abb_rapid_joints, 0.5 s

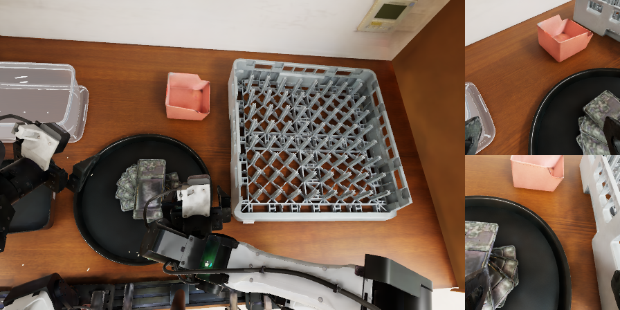R joints 71 80 39 -22 55 51, 220 -30 136, 85 0 -52, 5 -99 9, 93. L joints 19 57 32 -14 41 34, 302 226 192, 76 -46 -47, -55 -83 -9, 93. Camera 48 -12 760, 39 -15 -91, -3 -99 15
T_ROB_R: MoveAbsJ [70.7,79.8,38.9,-22.4,54.7,50.8], vmax, fine, tool0;
T_ROB_R: g_MoveTo 93.4;
T_ROB_L: MoveAbsJ [19.1,56.6,32.0,-13.8,41.1,33.6], vmax, fine, tool0;
T_ROB_L: g_MoveTo 93.4;

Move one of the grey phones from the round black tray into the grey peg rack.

T_ROB_R: MoveAbsJ [74.0,96.4,57.5,-33.0,50.3,64.2], vmax, fine, tool0;
T_ROB_L: MoveAbsJ [18.4,69.0,49.5,-28.5,45.7,49.8], vmax, fine, tool0;
